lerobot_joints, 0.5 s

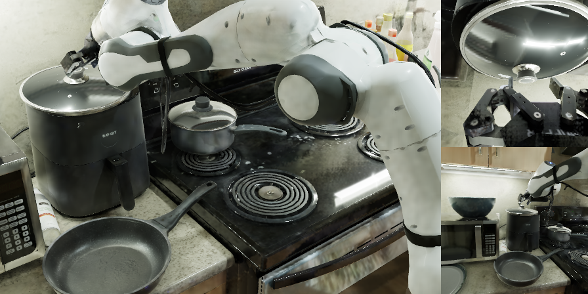R joints 4 34 -2 -75 -3 158 6, 896 36 313, 76 0 -65, 0 100 -1, 68. Camera -144 716 791, 58 -65 -50, -75 -67 0
{"j1.pos": 3.7, "j2.pos": 33.9, "j3.pos": -1.8, "j4.pos": -74.7, "j5.pos": -3.4, "j6.pos": 158.0, "j7.pos": 6.1, "grip.pos": 78}

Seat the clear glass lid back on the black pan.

{"j1.pos": 2.6, "j2.pos": 41.3, "j3.pos": -1.0, "j4.pos": -65.0, "j5.pos": -2.3, "j6.pos": 156.4, "j7.pos": 4.9, "grip.pos": 78}
